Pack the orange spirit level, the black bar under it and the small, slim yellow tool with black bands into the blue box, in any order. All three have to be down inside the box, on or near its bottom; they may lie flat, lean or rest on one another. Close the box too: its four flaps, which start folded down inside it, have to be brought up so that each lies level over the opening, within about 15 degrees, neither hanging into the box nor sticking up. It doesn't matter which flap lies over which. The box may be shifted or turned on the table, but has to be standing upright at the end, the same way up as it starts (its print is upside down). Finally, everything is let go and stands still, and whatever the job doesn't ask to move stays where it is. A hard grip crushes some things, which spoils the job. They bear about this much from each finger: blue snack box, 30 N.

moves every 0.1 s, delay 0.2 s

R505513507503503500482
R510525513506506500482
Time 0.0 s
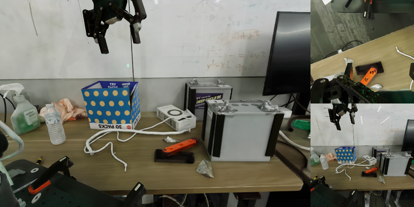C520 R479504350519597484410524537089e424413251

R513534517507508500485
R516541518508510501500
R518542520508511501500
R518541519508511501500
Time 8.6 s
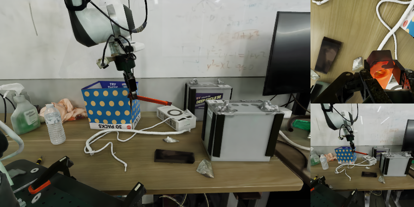C520 R474549417516599504472501596041e461417317

R465460537499509505490
R466464537499509505490
R473473531499508504490
R473477532499508504490
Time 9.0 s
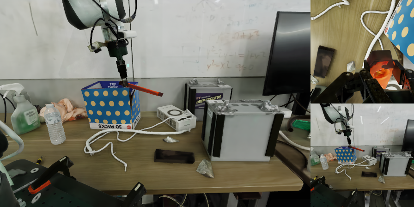C520 R465538426512599502478500598041e459417318

R472478533499509505490
R476481530499508505490
R472480532499508505490
R469479534499509505490
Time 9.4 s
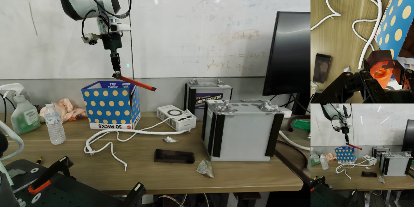C520 R458532433508600501484501599041e459419322

R465477538499510506490
R470480533500508505490
R470481534500508505490
R469481535500509505490
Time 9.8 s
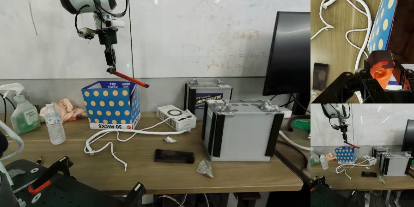C520 R449528440504600500490500600041e458422326

R465480538499510506490
R472483532499508505490
R470484534499508505490
R472486534500508505490
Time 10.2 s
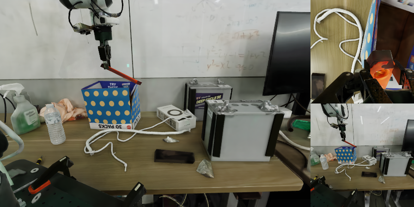C520 R440523449499600500496500600041e458427333

R472486534500509504490
R474487532500508504490
R481490525499507503490
R484491522499506503490
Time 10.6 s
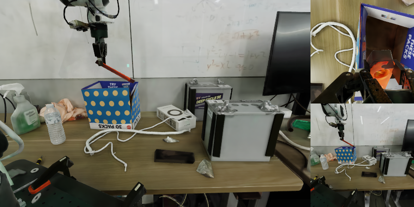C520 R434521455496600500501500600041e457431337

R487491520499506502490
R488491518500506502490
R488491517500505502490
R489491515500505501490
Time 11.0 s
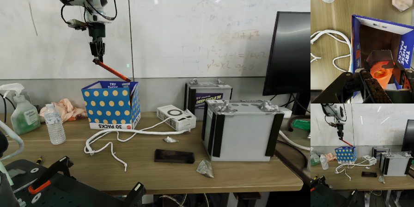C520 R430520459493600500504500600041e455435341

R490491514500505501490
R490491514500505501490
R490491513500504501490
R492492511500504501490
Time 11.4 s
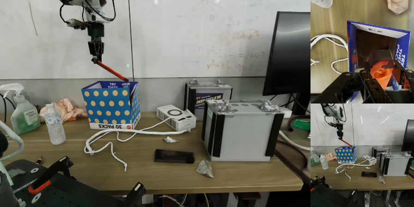C520 R427520462492600500506500600041e454437343

R494493509500504501490
R496493508500503500490
R498493507500503500490
R498493506500503500490
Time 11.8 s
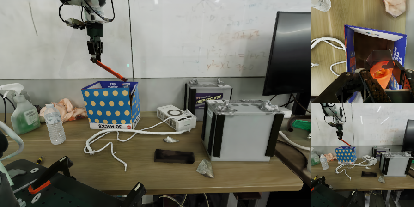C520 R426519463491600500507500600041e454438345

R498493506500503500490
R498494505
R498496503
R499499502
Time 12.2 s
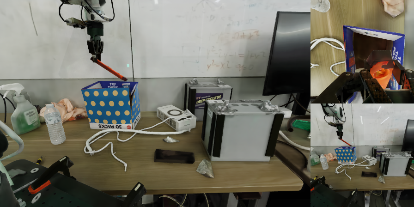C520 R426518464491600501508500600041e453439345

hold
hold
hold
hold
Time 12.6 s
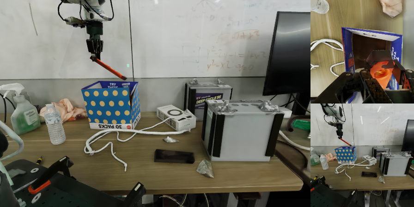C520 R426518465491600501510500600041e452440346

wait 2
R499514503
R498528506500502500490
R497542510
R497551510
R497554510
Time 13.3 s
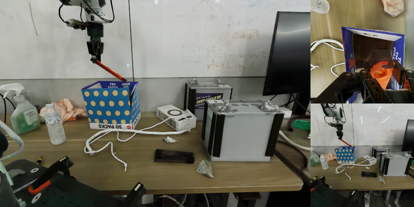C520 R426523465491600499511502599041e452442347

R498552508
R502550505503499499490
R505549503503498498490
R508548502503497497490
